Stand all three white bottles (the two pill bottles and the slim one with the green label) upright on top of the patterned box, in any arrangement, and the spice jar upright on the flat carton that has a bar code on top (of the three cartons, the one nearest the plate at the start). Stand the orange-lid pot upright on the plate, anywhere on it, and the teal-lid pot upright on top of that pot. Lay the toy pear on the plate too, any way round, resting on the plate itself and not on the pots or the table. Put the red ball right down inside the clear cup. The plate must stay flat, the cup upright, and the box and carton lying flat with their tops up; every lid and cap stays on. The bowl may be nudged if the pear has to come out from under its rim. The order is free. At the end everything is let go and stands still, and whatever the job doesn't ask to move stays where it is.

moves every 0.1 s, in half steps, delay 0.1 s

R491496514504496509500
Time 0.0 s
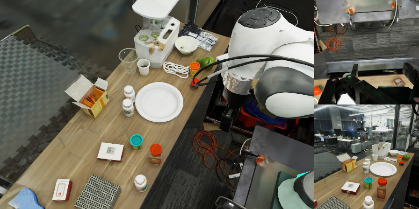C557 R555651330512599494449501414082e649557276

R483490531509492516500
R461512569517482536493
R450534604524474552493
R444562631522468560494
R443580643520466561500
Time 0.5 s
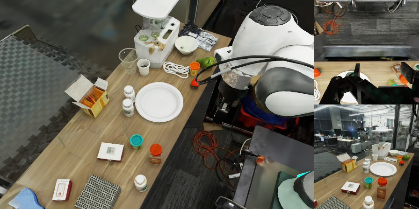C557 R546653340493600502456499410074e649556278

R440588649512466552500
R433592652504466540500
R433590662493470515500
R432586676487474493500
R438574696480482467500
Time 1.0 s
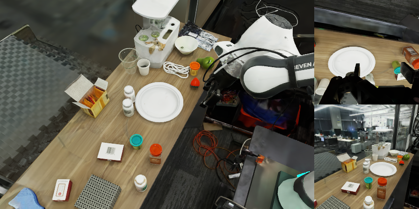C557 R538668364464593499475489404075e638555293

R445566703476488448500
R455550658483492454500
R470548663486500450500
R491546670486510448500
R517540690493520456500
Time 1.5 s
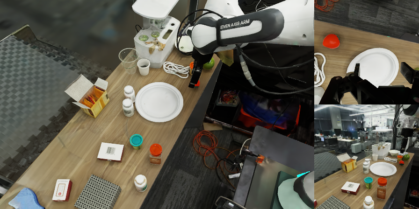C557 R534677392488598485475483405075e601562310

R536540706505528464500
R547544696517530479500
R548544680524530491500
R536538638523524499500
R522534607522520503500
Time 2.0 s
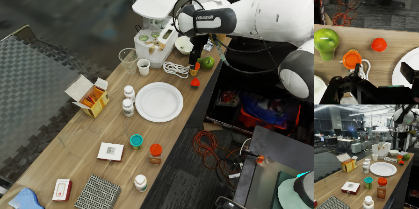C557 R542686425502600491458493409075e584578325

R507520565516514503500
R494508538510508502500
R489498522505506503500
R488494516504504503500
R491494514
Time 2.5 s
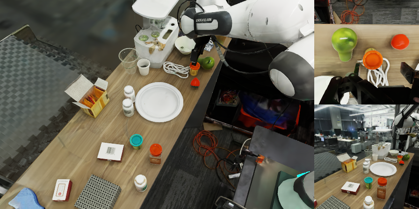C557 R545690433501600498453499412075e583582329

R491496514
R493496513
R498498510
R501500506
R502502502
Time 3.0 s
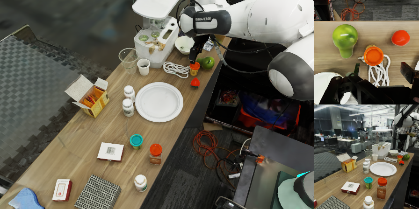C557 R544689435500600499452499412075e582582329

hold
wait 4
R502518502
R503536505
R503562505
R503582505
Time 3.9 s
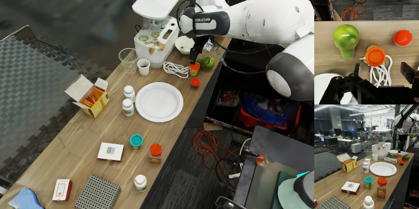C557 R545691436500600500451500413075e582584330

R500580502
R498570500
R496542499
R496518499500494502500
R494502499500494502500
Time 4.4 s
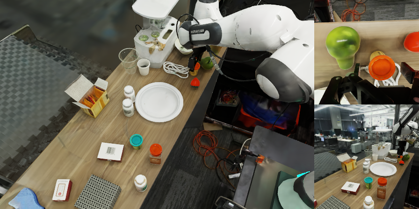C557 R545704436502600500450501413075e579589333

R494496499499494504500
R494498499499494504500
R496498497499494504500
R497498495500496502460
R497496495500498502460
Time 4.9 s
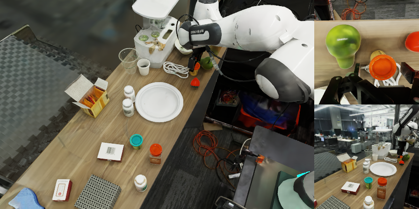C557 R545704437501600500451500413074e579589333

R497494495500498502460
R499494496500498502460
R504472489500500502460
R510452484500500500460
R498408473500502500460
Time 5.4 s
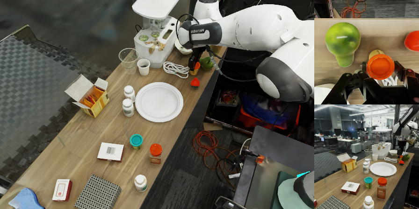C557 R544703437500600500452500412051e580588333

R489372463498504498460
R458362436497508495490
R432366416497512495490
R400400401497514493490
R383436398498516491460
